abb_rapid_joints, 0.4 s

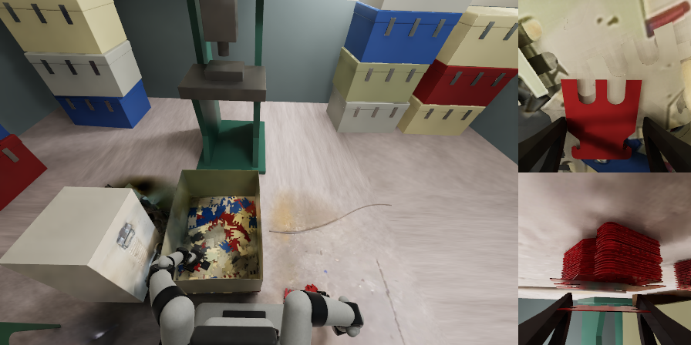R joints -24 53 -101 -52 -101 46 8, 267 -374 56, 67 25 -70, -34 94 0, 52. L joints -47 31 -90 -42 -10 -11 -32, 405 314 67, 3 -2 -100, -94 35 -4, 63. Camera -45 -35 1349, 69 -1 -72, 2 -100 3
T_ROB_R: MoveAbsJ [-24.5,53.4,-100.7,-52.0,-101.5,45.9,8.2], vmax, fine, tool0;
T_ROB_R: g_MoveTo 52.1;
T_ROB_L: MoveAbsJ [-47.1,31.1,-90.2,-42.3,-9.9,-10.9,-31.8], vmax, fine, tool0;
T_ROB_L: g_MoveTo 62.5;

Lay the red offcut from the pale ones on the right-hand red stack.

T_ROB_R: MoveAbsJ [-24.5,53.1,-100.7,-51.6,-101.5,45.9,8.1], vmax, fine, tool0;
T_ROB_R: g_MoveTo 43.5;
T_ROB_L: MoveAbsJ [-47.1,31.0,-90.2,-42.7,-9.7,-10.7,-31.5], vmax, fine, tool0;
T_ROB_L: g_MoveTo 61.2;
